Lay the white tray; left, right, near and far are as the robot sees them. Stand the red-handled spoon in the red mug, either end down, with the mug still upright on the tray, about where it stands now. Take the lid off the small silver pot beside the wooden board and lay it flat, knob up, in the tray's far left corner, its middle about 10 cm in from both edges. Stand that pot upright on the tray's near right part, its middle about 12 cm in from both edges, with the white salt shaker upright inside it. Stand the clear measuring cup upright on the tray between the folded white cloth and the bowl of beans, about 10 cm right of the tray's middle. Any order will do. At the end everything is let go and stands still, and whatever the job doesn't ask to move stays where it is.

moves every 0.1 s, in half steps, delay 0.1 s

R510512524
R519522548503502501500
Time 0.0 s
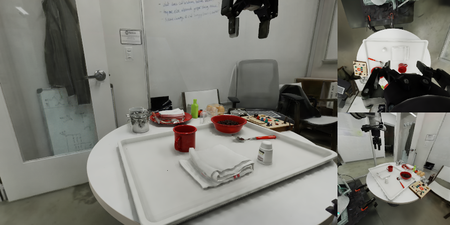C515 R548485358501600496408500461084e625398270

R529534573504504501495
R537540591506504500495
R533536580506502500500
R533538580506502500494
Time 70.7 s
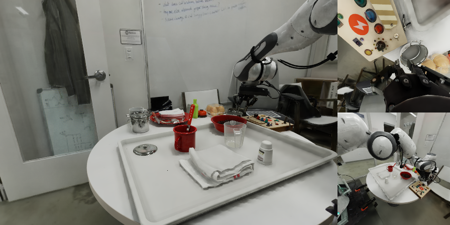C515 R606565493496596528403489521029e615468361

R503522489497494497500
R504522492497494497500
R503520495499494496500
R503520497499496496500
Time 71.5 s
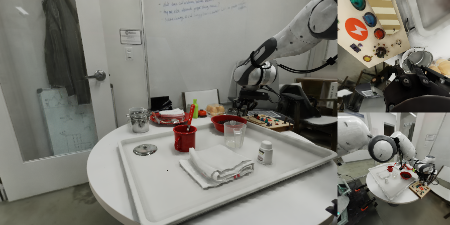C515 R606571491496597526403490521029e615471361

R503500503
hold
hold
hold
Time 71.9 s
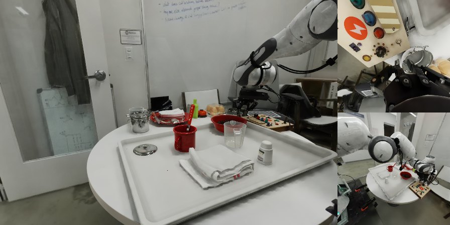C515 R606571491496596526403490520029e615471361

hold
hold
hold
hold
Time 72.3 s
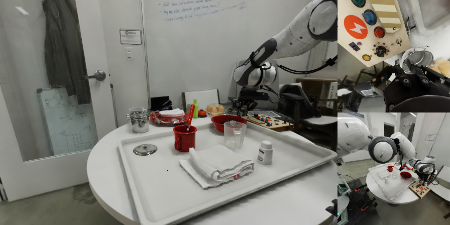C515 R606571492496596526402491519029e615471361

hold
hold
hold
hold
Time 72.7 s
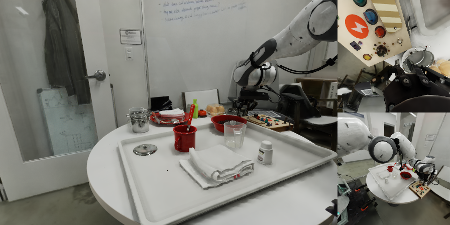C515 R606571492497596526402492519029e615472361

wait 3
R499500498500500500471
R499500498500500500471
R499500498500500500473
R499500498500500500483
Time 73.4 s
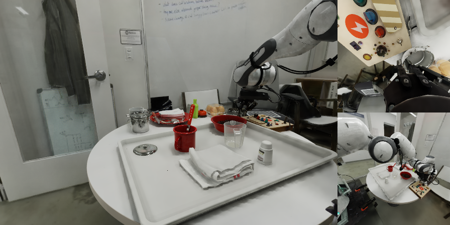C515 R606571492497596526402492519013e615471361

R499500498500500500491
R499500498500500500491
R499500498500500500491
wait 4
R500474500
R501448502
R498414488500496500491
R498388473498492501491
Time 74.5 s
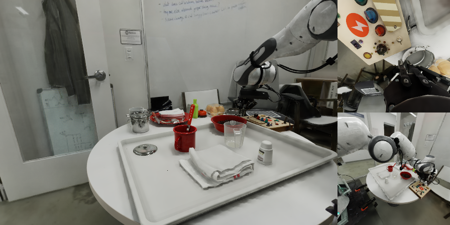C515 R606568492497596527402492518008e615469361

R496398439496482501491
R495416409494472502491
R493438391494466502491
R492452381495462504491
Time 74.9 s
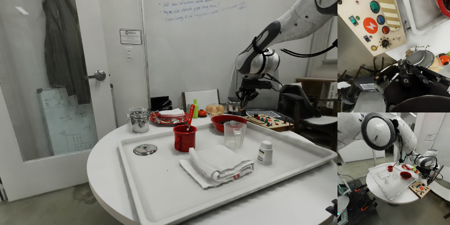C515 R606556489496596527401493511008e616456358

R493458377497460503491
R493458377499460504491
R492458375499460504491
R492456375501460504491
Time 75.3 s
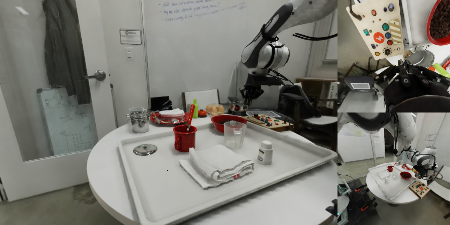C515 R606552475491597524400493493008e619440352

R493458383501462504491
R493462385501464504491
R494466387501464504491
R494468387503464503491
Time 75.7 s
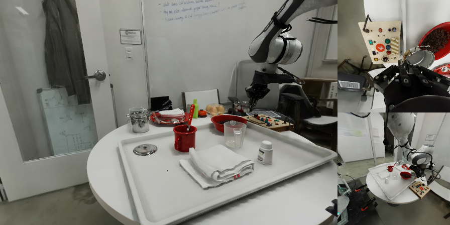C515 R605549459487597520403493475008e623428344

R495470416504474505491
R495476416504476505491
R494480414504472505491
R492484406506468505491
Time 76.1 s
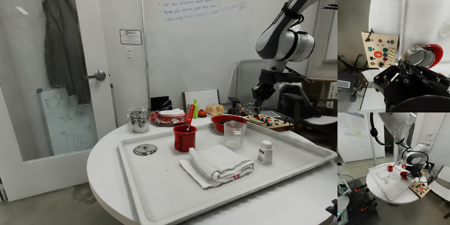C515 R604548446484597517408492461008e626421338

R495484430506476505491
R496488428506476505491
R496492426506472505491
R495496422506470505491
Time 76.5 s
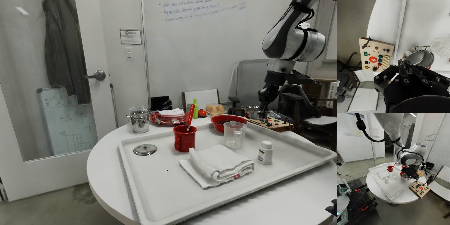C515 R604549434482597515414491449008e627416332

R495504418506468505491
R497508415506466505491
R497510421508466504491
R497514421508466504491
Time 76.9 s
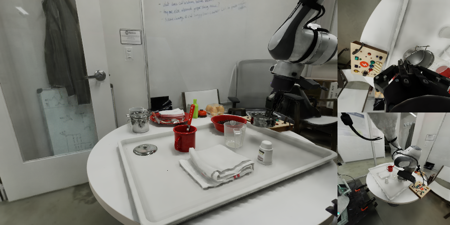C515 R603553420478597510424490435008e630413329

R497516423508466504491
R497518423507466502491
R498522432507470502491
R498520446507474502491
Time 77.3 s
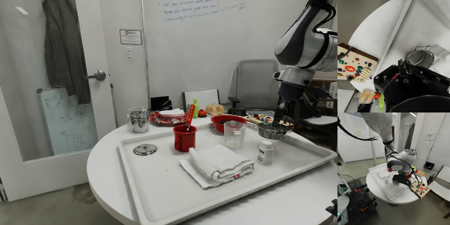C515 R602559407476597506437489423008e632412327

R498518461507478502491
R499514475508482504491
R496508489508486504491
R496510501508492504491
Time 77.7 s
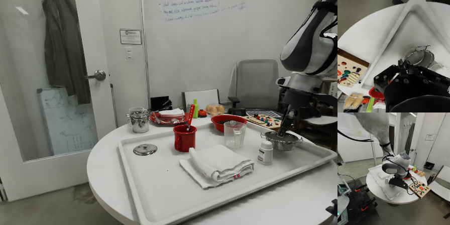C515 R602564397476597503447489416008e633412326

R495512512508496504491
R495512516508498504491
R494512521508500504491
R496514520508500504491
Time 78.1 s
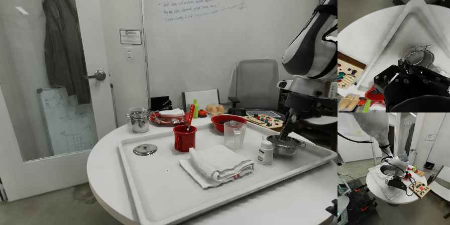C515 R602566395475597503449490415008e634413327

R496514522506500505491
R498512521505500503491
R499506523505500503491
R502500527507500502491
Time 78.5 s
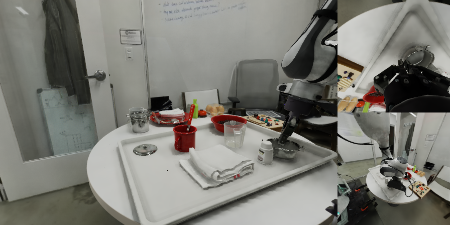C515 R602569394475597503449489415008e635415329

R502496527507500502491
R503494529507500502491
R502494527507500502491
R501496525
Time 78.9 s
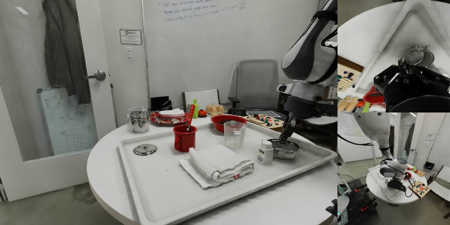C515 R602569395475597504449490415008e635415330

R500496519
R498498513
R497500505
R496500501
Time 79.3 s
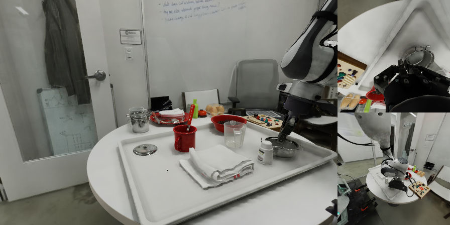C515 R602569397474596506449492414008e636415330

R496500499
R496498499
R497498499
hold
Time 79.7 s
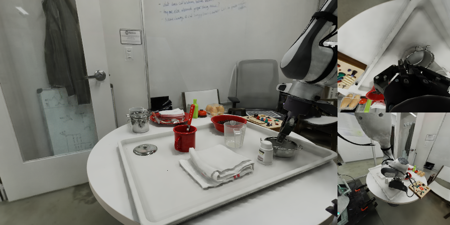C515 R602569398474596506449491415008e636416330

hold
hold
R501500497499500498517
R499500498499500498517
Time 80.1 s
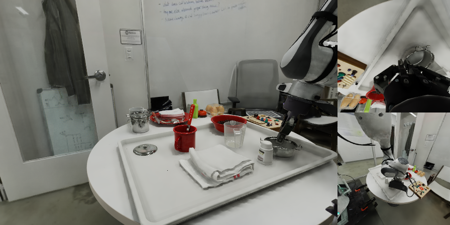C515 R602569398474596506449491415008e636416330

R499500498499500498517
R499500498499500498509
hold
hold
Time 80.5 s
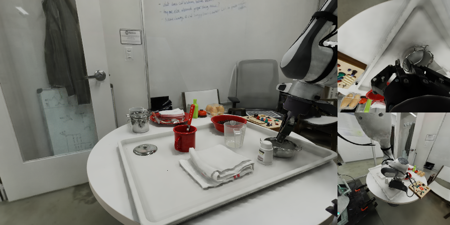C515 R602569398474596506449491415026e636416330

hold
hold
R504500499
R504498501
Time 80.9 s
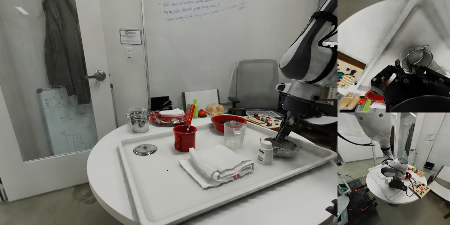C515 R601569397474596506449491414026e636416330

R504498501
R504474501
R503448501
R501418497
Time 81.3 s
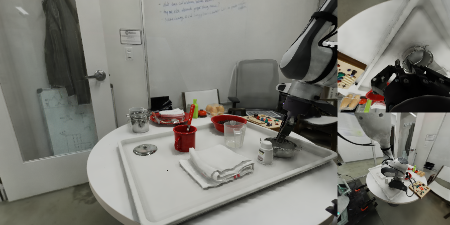C515 R602568398474596506448492415026e635415329

R497396490
R485408471497492499505
R474430451496486495505
R461458437496474489516
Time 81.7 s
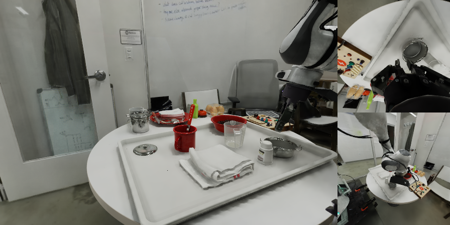C515 R601557400475597507450494414029e631409322

R455476430495466485512
R450482426497458482522
R445482425498454480513
R445480425497454478522
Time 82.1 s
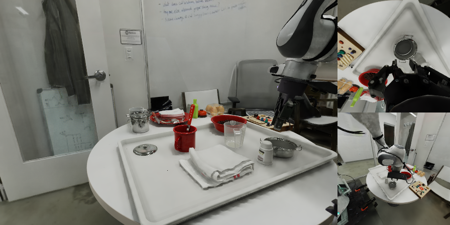C515 R593553393480598504464497407048e625405315

R448480426499456477514
R468484443498468482510
R473484448499472484500
R481488453497474484500
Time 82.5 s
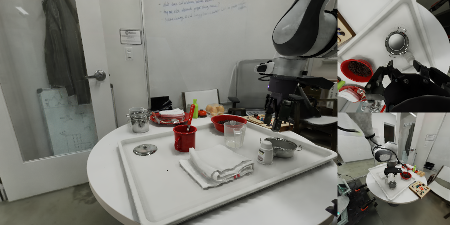C515 R584550384489599502483500401066e619403310

R482490455497476484500
R481490460498478486500
R485492465498482488500
R490492469497484490500
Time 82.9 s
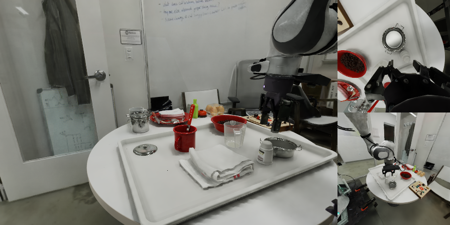C515 R580549380494600501494501400065e617402306

R494494473497486490500
R496494474497486490500
R494494475497486490500
R494494475497488490500
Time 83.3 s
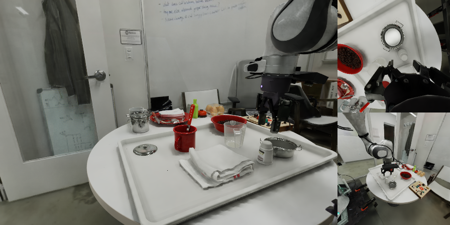C515 R577548377496600501501501400065e615401304

R497496478498490492500
R502496480498494492500
R506498486498496494500
R508498487498496494500
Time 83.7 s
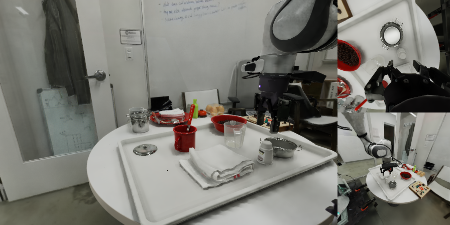C515 R576548376498600501504501400065e615401303

R508498487498496494500
R507498487498498494500
R507498489
R506498494
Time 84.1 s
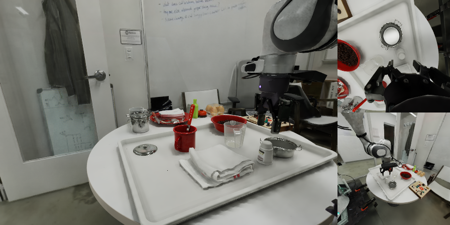C515 R576548375500600501505501400065e614401303

R506500498
R505500503
R503502503
hold
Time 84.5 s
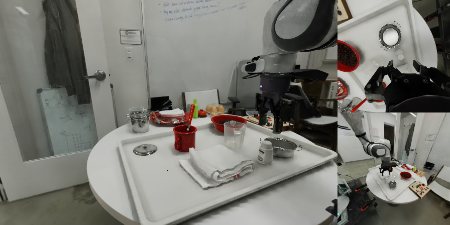C515 R577548374501600501505501400065e614400301

hold
R496502501
R496502501
R496502501
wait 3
R496520501
R498540501
